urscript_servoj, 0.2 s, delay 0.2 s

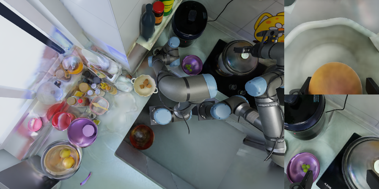R joints -73 -55 -112 -77 83 15, 378 -272 428, 48 0 -88, 0 -100 0, 88. L joints -87 -109 -120 -34 97 191, 528 142 33, 8 15 -99, 12 98 16, 85. Camera 79 353 1202, 10 -1 -100, -9 -100 0
servoj([-1.2821, -0.9573, -1.9463, -1.3522, 1.4467, 0.2547]) # right
rq_move(0) # right
servoj([-1.5216, -1.9096, -2.0937, -0.5940, 1.6991, 3.3343]) # left
rq_move(6) # left

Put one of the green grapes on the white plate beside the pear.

servoj([-1.5809, -1.7821, -2.0573, -0.7800, 1.6952, 3.2038]) # left
rq_move(20) # left
